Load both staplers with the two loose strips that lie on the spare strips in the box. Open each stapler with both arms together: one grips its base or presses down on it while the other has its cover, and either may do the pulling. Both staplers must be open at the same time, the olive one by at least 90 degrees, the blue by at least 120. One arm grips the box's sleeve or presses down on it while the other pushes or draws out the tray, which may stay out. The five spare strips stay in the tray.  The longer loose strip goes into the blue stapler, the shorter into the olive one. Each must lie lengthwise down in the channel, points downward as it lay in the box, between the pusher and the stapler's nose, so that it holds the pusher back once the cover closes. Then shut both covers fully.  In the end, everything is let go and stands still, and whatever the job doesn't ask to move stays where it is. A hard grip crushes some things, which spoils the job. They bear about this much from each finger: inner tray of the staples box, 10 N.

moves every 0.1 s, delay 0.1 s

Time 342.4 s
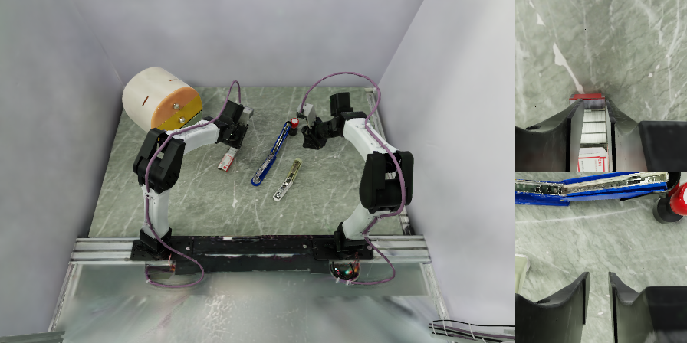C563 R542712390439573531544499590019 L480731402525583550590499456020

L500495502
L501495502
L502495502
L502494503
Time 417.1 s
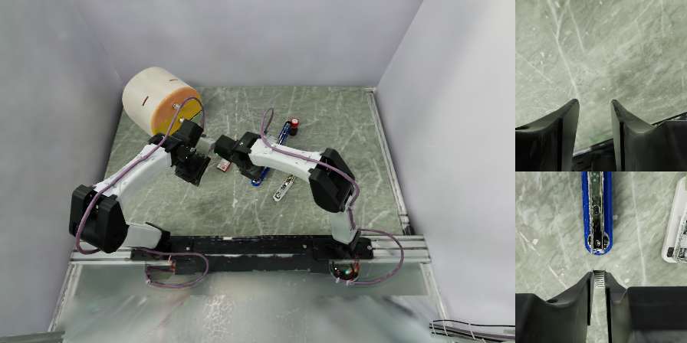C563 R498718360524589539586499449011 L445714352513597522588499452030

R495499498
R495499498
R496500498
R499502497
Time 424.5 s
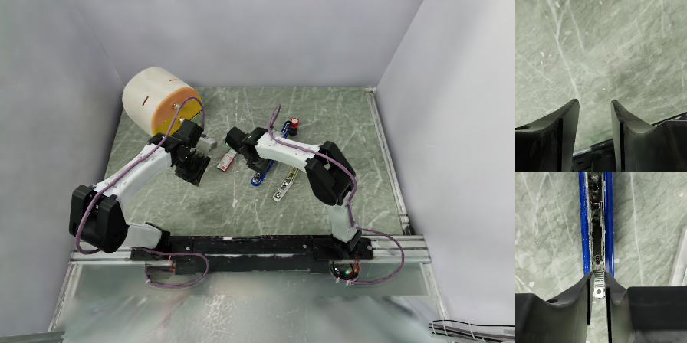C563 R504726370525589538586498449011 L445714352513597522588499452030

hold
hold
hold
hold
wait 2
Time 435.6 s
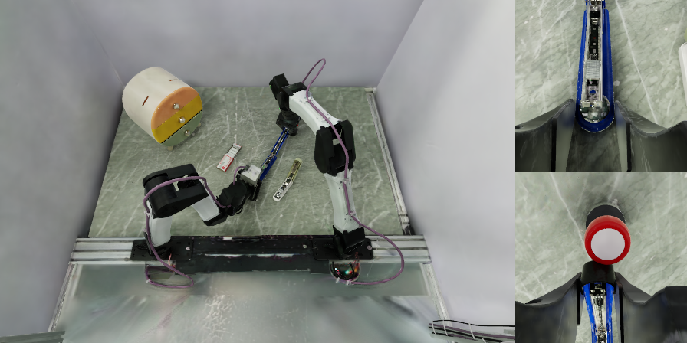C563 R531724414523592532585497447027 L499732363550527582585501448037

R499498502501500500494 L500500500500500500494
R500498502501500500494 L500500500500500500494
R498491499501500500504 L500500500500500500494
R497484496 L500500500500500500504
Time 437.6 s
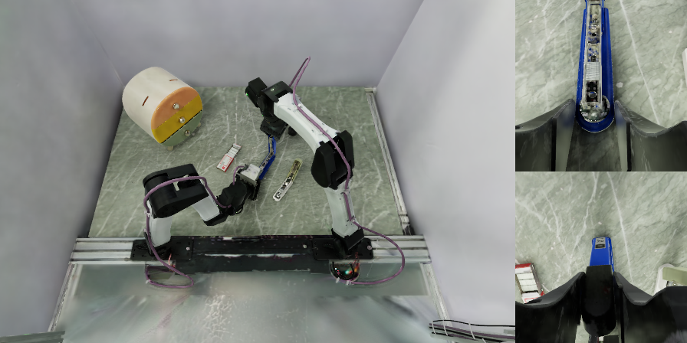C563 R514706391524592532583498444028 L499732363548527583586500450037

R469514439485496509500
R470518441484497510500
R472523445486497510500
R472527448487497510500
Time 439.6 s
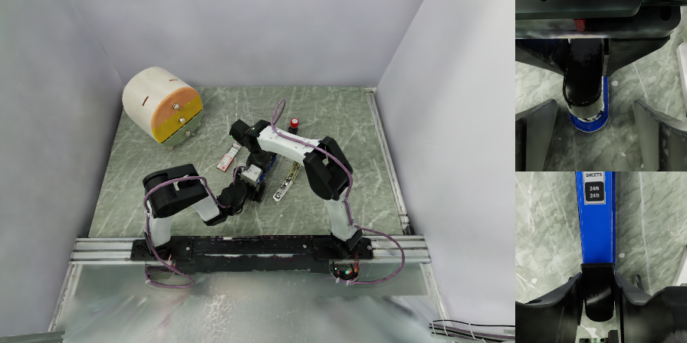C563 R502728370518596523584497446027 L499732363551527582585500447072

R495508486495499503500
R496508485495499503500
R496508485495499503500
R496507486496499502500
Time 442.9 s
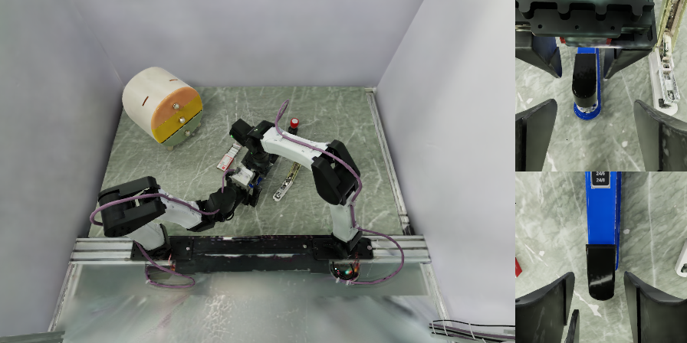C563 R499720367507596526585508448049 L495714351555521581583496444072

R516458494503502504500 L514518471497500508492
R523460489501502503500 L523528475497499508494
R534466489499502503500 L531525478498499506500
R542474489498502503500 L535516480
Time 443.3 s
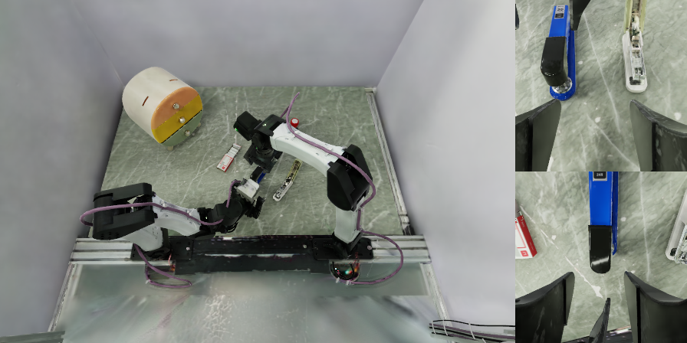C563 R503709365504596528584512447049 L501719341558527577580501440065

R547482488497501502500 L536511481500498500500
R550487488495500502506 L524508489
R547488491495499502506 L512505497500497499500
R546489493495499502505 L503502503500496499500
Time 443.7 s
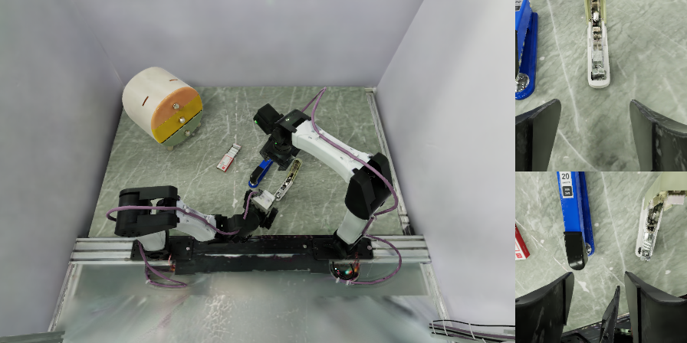C563 R517703364504596527581512443054 L510721335559528576578501438065

R545488498495498502500 L501502504500496499500
R541489499495497503500 L502502504501496499500
R536490501496497503500 L502502504501497500500
R527491499497496503500 L502502503
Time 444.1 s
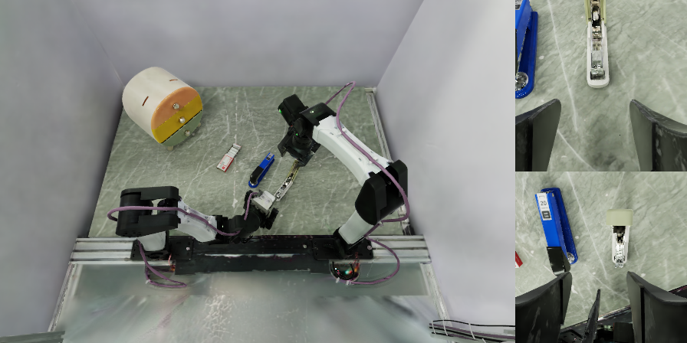C563 R531699367504597523579511440055 L510722335558527577580501440065

R515499500498496503500 L502500502
R506505502498496503500 L502498501
R502509504499497503500
R500512505499498503500
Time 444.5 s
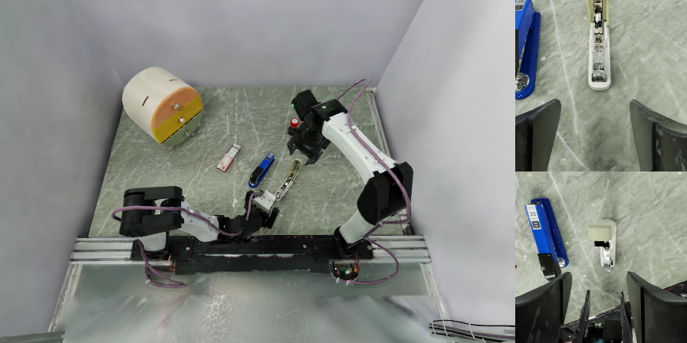C563 R536699367503598521580510441055 L510721336557527578581501441065

R499514506499498503500
R499516506498499503500
R499517507498499503500
R499517507498499503500
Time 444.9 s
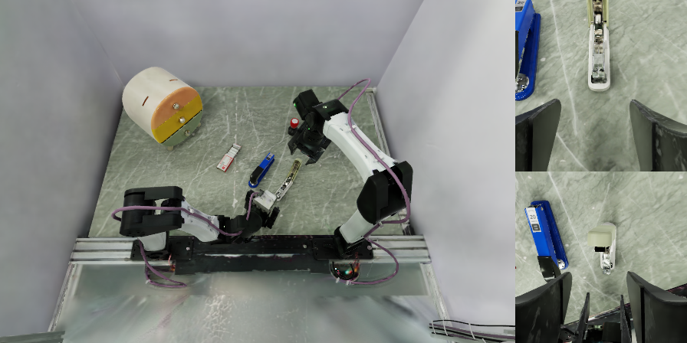C563 R536701369502598521580511441055 L511721336557526578581501441065

R498516507499499503500
R498513505
R498511504
R498509502
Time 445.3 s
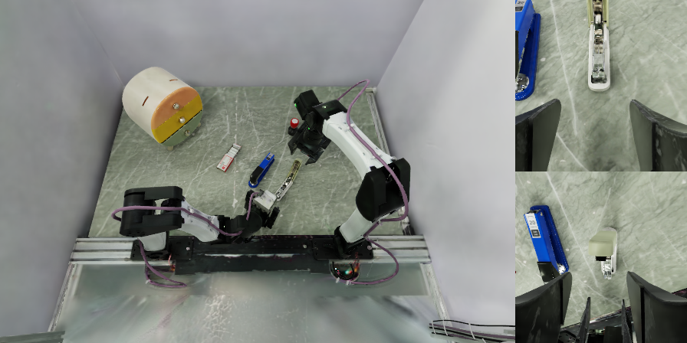C563 R536702370502598520580511441055 L511721336557526578581501441065

R498508502
R498508501
R498508501
R498507501
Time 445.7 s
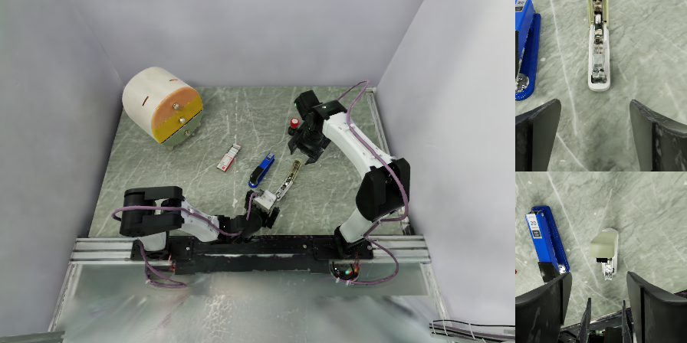C563 R536703370501598520580511441055 L511721336557526578581501441065

R498505501
R499502501
hold
hold
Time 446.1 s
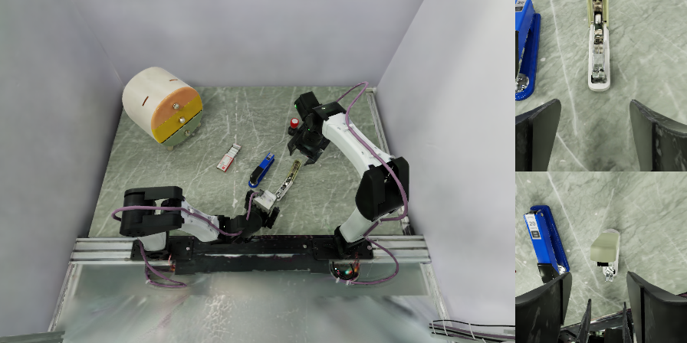C563 R536705370499598520580512442055 L511721336557526578581501441065

hold
hold
R500507501497500498500 L504507505
R500514502495500497500 L510513511
R500520502493499497500 L514517516
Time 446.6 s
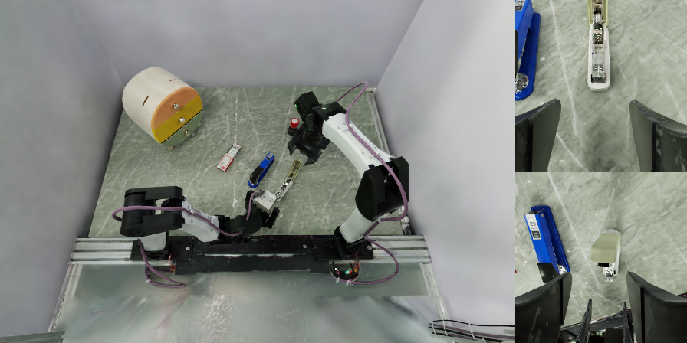C563 R536706370500598518580511442055 L511724336557528578580502440065

R500519502493499497500 L515514519500499498500
R500513502496499498500 L514505515501499497500
R500510502497500498500 L514500512501500496500
R500509502497500498500 L512499511501501496500
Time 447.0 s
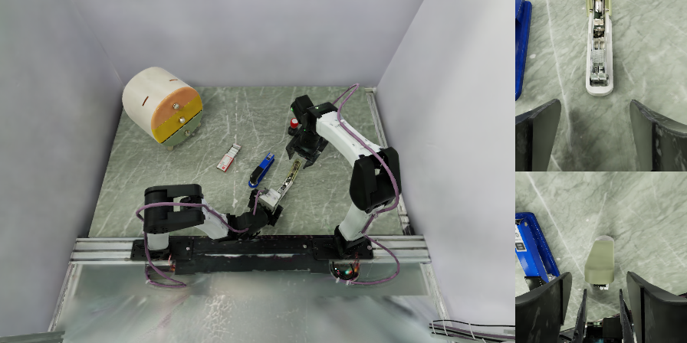C563 R536712370503599511581504442055 L514730340555529578581502442065

R500509501496500498500 L510500511501501497500
R500509501497500498500 L507501511
R500507501497500498500 L508500509
R500505501 L508499509
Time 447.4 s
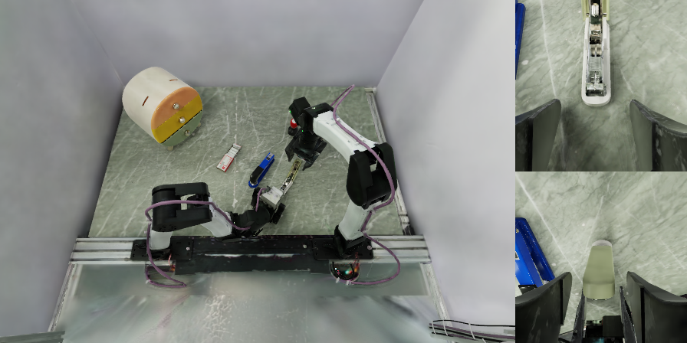C563 R536716370504600507581500442055 L516731342556529578581501441065

R500505501498500499500 L508499510
R500504501 L506499509
R500502500 L504498507
L503497505
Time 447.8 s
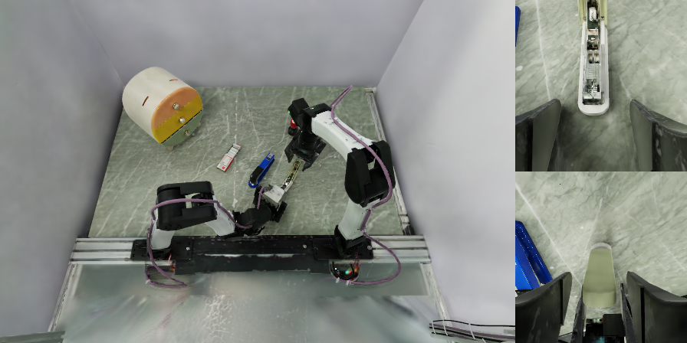C563 R536717370505600505581499442055 L518732344556529578581500441065

L502497504
L502497504
L501497504
L501497504
L501497503
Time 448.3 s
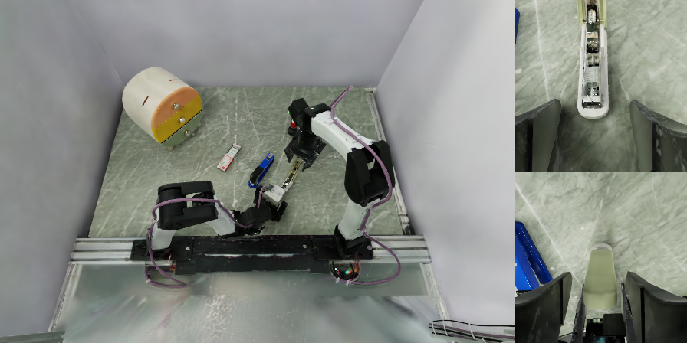C563 R536717371505600506581499442055 L518732345557528578581501441065

L501498501
hold
hold
hold
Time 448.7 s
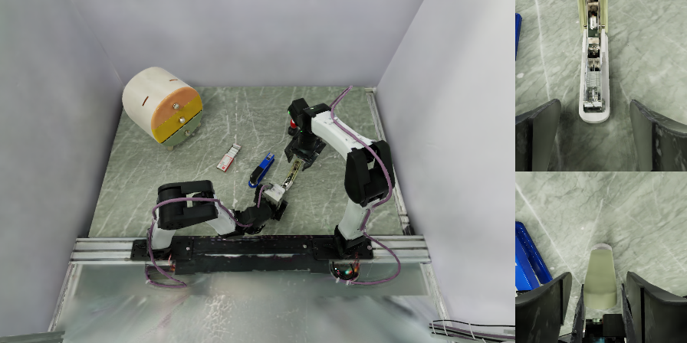C563 R536718371505600506581499442055 L518731345557527578581501441065

hold
R500499501500500499494 L500500499500500500494
R500499501500500499494 L499501499500499500494
R500499501500500499488 L499501499500499500488
R500498501500500500488 L500501500500500500488
R500497501500500500488 L500500500500500500488
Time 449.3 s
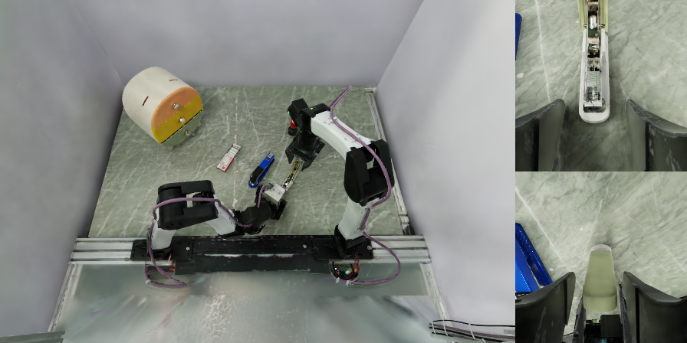C563 R536718371505600505581498442042 L518732345557527578581501441051

R500498501500500500488 L499500500500499500488
R500499500500500500488 L500500500500500500488
R500500500500500499488 L500499500500500500488
R500500499500500499488 L499499500500499500488
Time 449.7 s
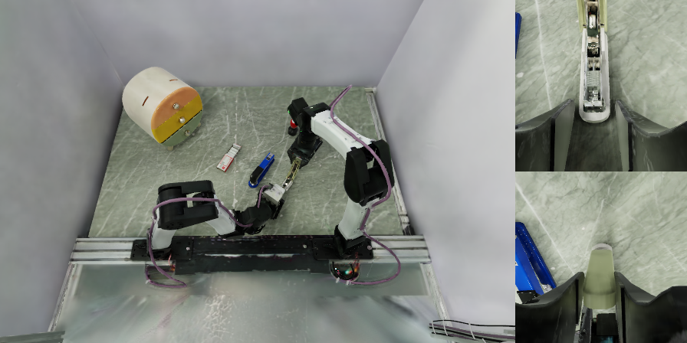C563 R536717371505600505581499442028 L518732345557527578581501441035

R500500500500500500488 L500499500500500500488
R501500500500501500494 L500499500500500500488
R501500500500501500494 L499499501500499500488
R500500500500500500494 L500499500500500500494
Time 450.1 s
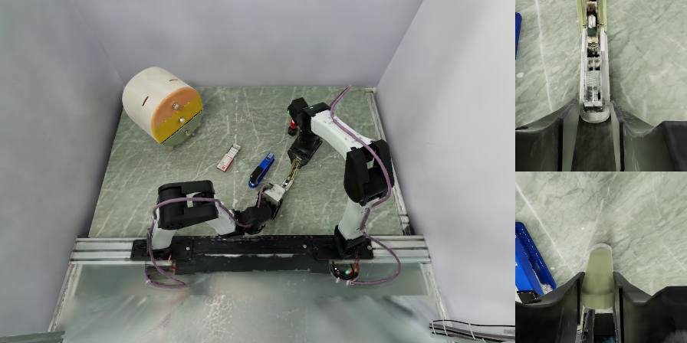C563 R536717371505600505581499442028 L518732345557527578581501441029

R500500500500500500504 L500500500500500500494
R496498494499500500507 L499499500500499500494
R492496488498500501500 L500500500500500500504
R487494480496500502500
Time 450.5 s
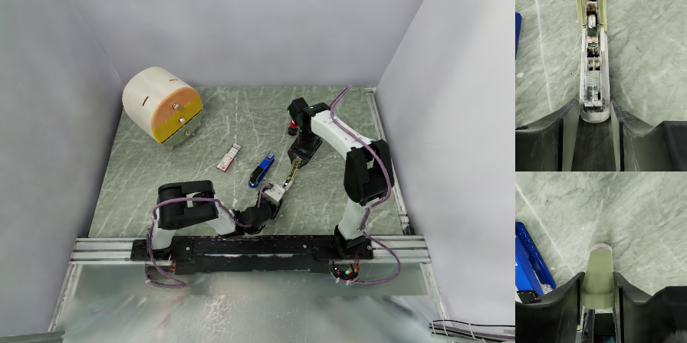C563 R536717371505600505581499442028 L518732345557527578581501441029

R482492472495501503500
R476491463494501504500
R472492457494500505500
R472498455496500504500
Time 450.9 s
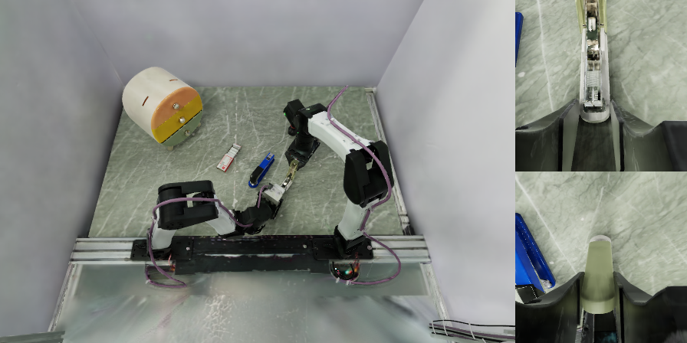C563 R532716367506600504581497441028 L518732346555527579582501442029

R473504454497500503500 L502500498
R476512457498501502500 L502500498
R479517464500502502500 L502499499
R485513475500502503500 L501500499
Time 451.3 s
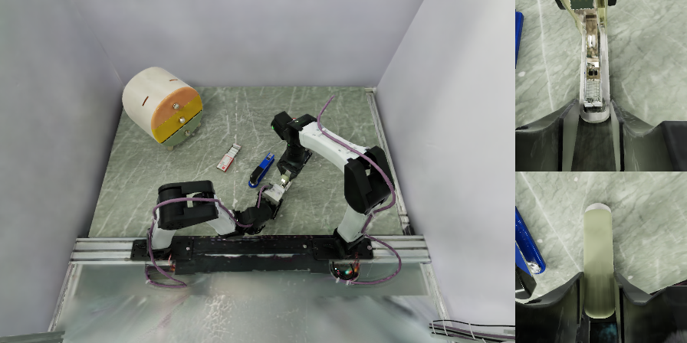C563 R525720356508600504582496442028 L518732345556527578581501442029

R488513481501502503504
R490513485500501503500
R490515485501501503500
R491515486500501503500
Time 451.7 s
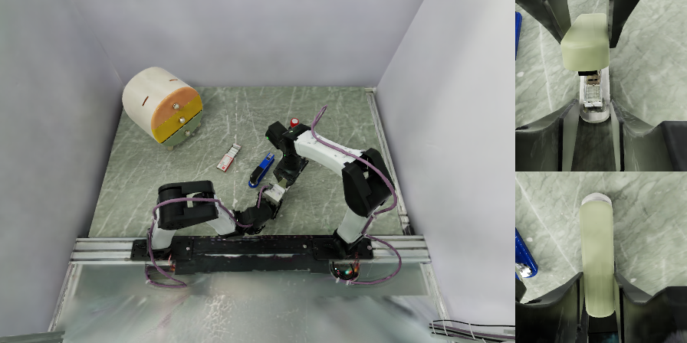C563 R524724354509599505581496442028 L518732345556527578581501441029

R492511488500501503500
R493510489499501503500 L500499500500500500535
R493510489499501503500 L500499500500500500536
R493511489499500504500 L500499500500500500529
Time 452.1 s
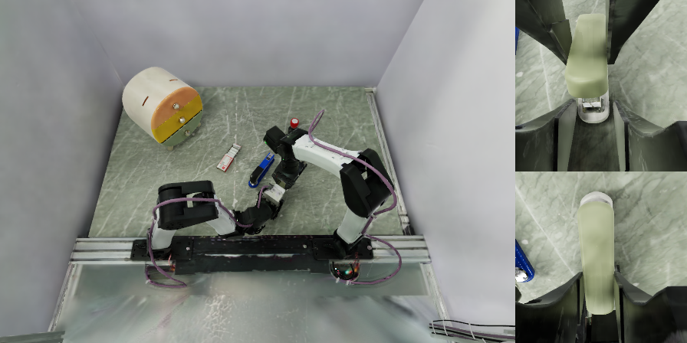C563 R523726353509599506581497441028 L518732345557527578581501441062

R494513489499500503500
R494514489499500503500
R494511490498500503500
R495509490498499503500
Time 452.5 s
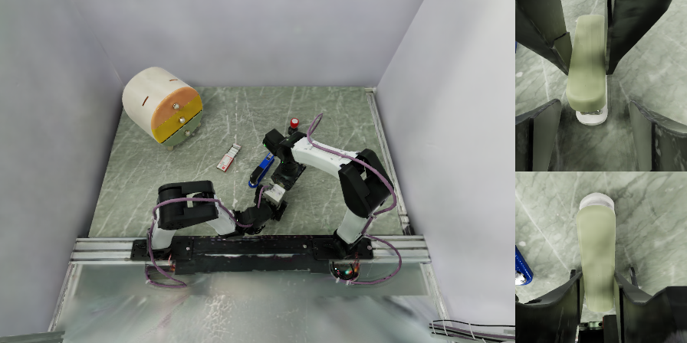C563 R522728352508599507580497441028 L518732345557527578581501441064

R496507491498499503500
R496507491498499502500
R496507491498499502500
R496506491498499502500
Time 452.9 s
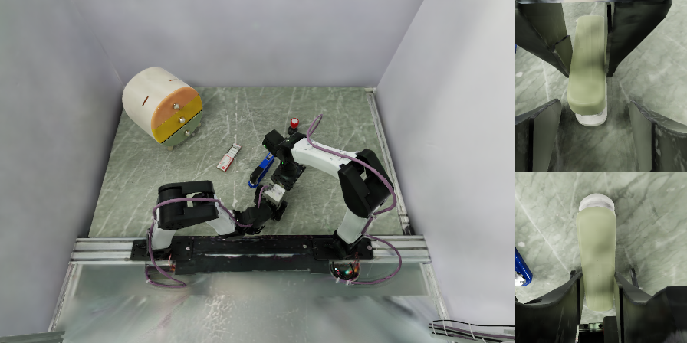C563 R522729352508599507580498441028 L518732345557527578581501441064

R496506491498499502500
R498504493
R499502494
R499502495
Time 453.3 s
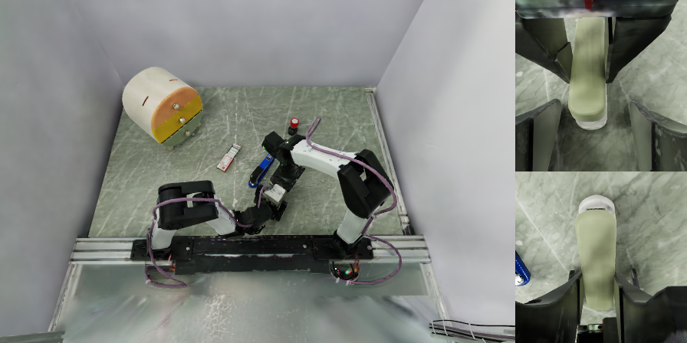C563 R521730351507599507581498441028 L518732345557528578581501441064

R500502495
R500502495498500501522
R500502495498500501522
R500502495498500501519
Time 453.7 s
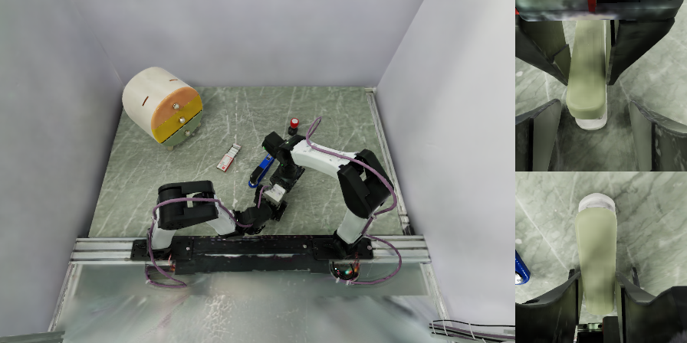C563 R521731349506600505581498441047 L518732345557528578581501441064

R499499501
R500498503
R500498503
R500498503
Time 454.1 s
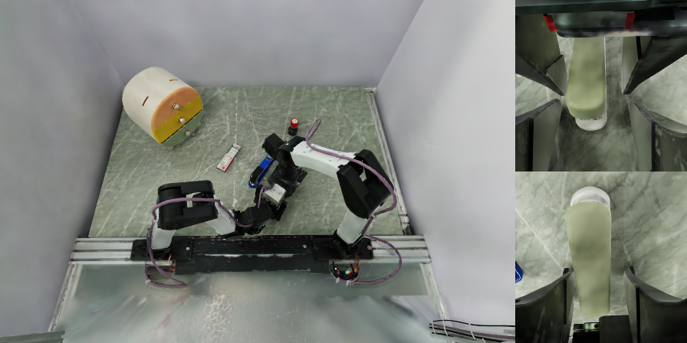C563 R521731349505600504581498442049 L518731345557527578581501441064

R499493504503500501500 L496496496
R498488505505501502500 L493492491
R497483506506500503500 L489487486
R497478507508500504500 L483486483
R496473508509500506500 L479487479
R496470508510500507500 L476487478499498503500
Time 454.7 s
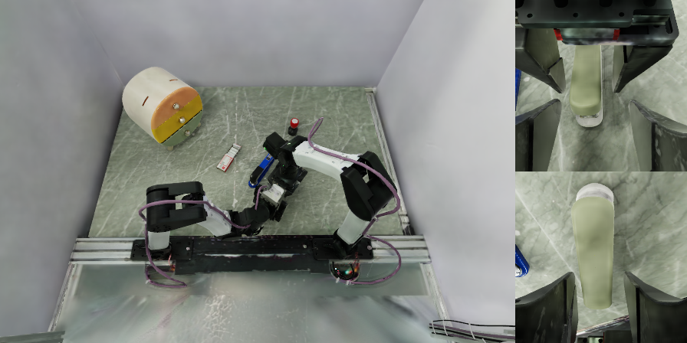C563 R520727350502600508581503441049 L517723341558524577580499440064

R497466507511500508500 L475486478499497504500
R497464506512500508500 L474486477499497504500
R499468504509500506500 L477496484498497505500
R500475502506500503500 L480506491498497506500
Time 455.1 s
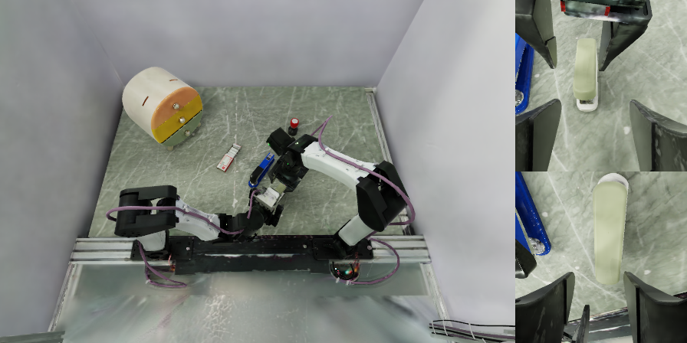C563 R519718351493598518580516442049 L513713334560522577580497440064

R502482500 L483515497498497507500
R501484501 L486519498498498508500
R500482502 L487516499499498506500
R500480503503501501500 L489512498499498504500
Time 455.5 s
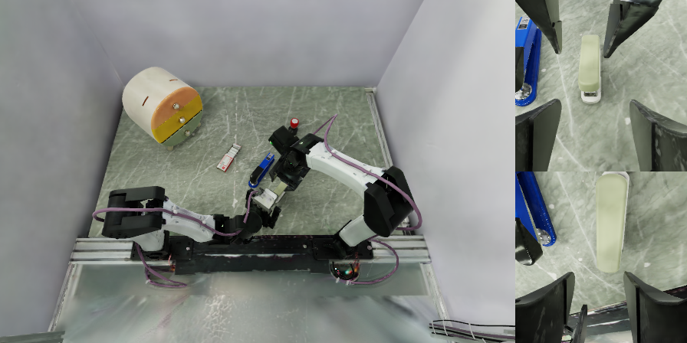C563 R519715350493598518580516442049 L511713333558525578580499440064

R500480502503500501500 L490510498499498503500
R500483502503500501500 L491511498499499503500
R500485503503500501500 L492511498499499503500
R500488503503500501500 L492512498499499503500
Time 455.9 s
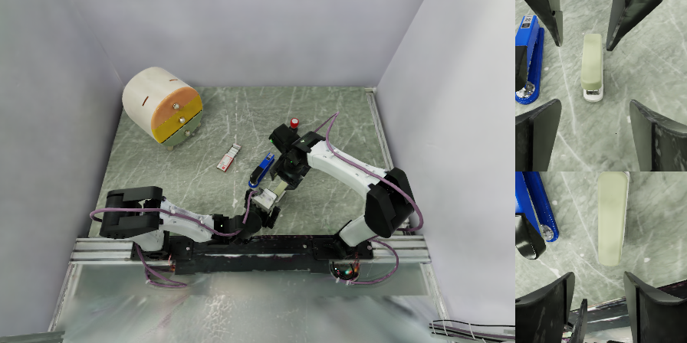C563 R519713350493598518580516442049 L511712333557525578581499441064

R500489503503500501500 L492513498499499503500
R499489504503500501500 L493512498499499503500
R499489504503500501500 L494511499
R499490504503500501500 L496507500
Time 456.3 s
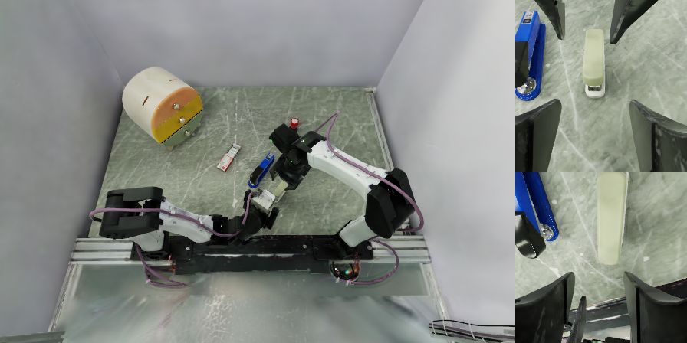C563 R519712350493598518580517442049 L509714333557526578581501441064

R500493503 L498505500
R501497501 L499504500
L500503500
L500502500
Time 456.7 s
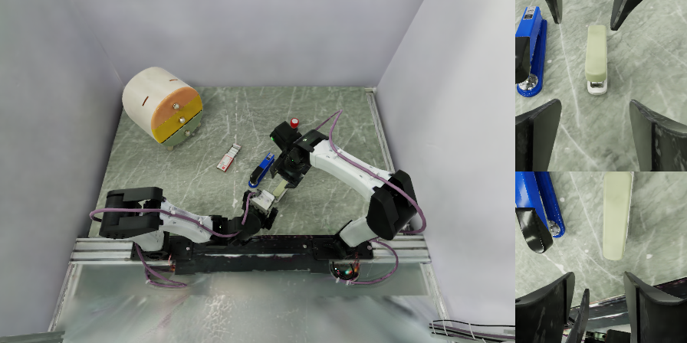C563 R519710351492598520580518442049 L509715333556526578581500442064

L500502500
L500502500
L500502500
L500502500
hold
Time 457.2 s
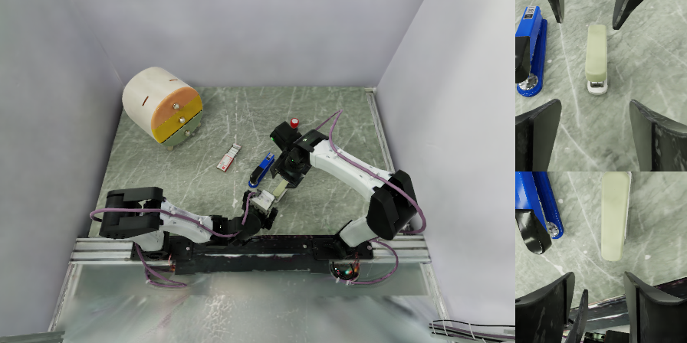C563 R520710351493598520580518442049 L509715333556527578581501442064

hold
hold
hold
hold
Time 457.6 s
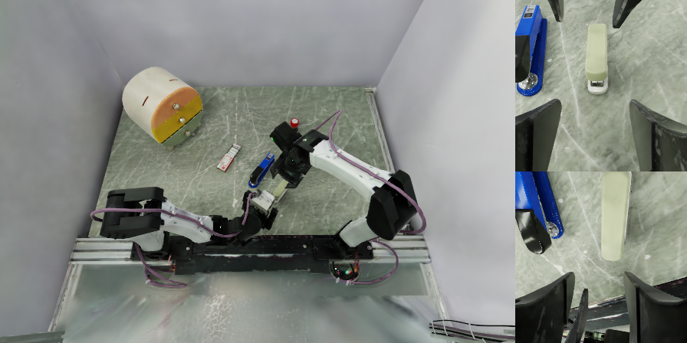C563 R520710351493598520580518442049 L509715333556527578581501442064

hold
hold
hold
hold
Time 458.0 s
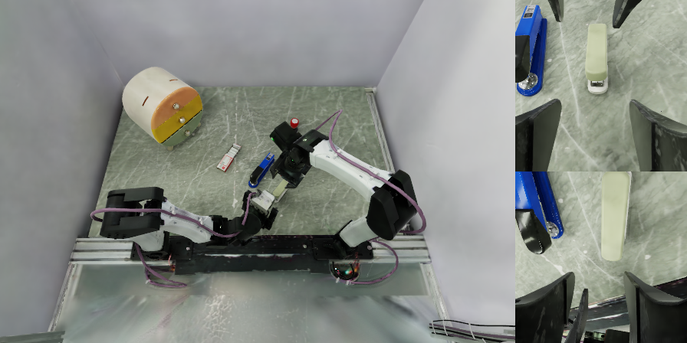C563 R520710351493598520580518442049 L509715333556527578581501442064

hold
hold
hold
hold
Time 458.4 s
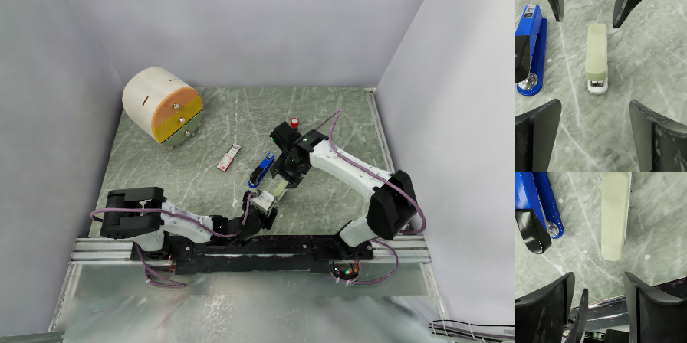C563 R520710351493598520580518442049 L509715333556527578581501442064

done
